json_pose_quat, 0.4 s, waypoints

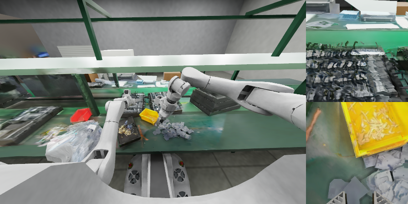R 227 -32 87, 22 21 -95, 68 -73 -1, 30. L 514 206 121, 90 -3 -44, -3 -100 2, 119. Base. Camera -234 24 570, 84 -1 -54, -3 -100 -2
{"right": {"position": [0.227, -0.032, 0.087], "rotation": [0.061, -0.920, -0.359, -0.142], "gripper": 0.030}, "left": {"position": [0.514, 0.206, 0.121], "rotation": [0.015, 0.848, -0.008, 0.529], "gripper": 0.119}, "base": [0.000, 0.000, 0.000]}

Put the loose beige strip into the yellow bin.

{"right": {"position": [0.191, -0.004, 0.079], "rotation": [0.039, -0.927, -0.363, -0.088], "gripper": 0.024}}
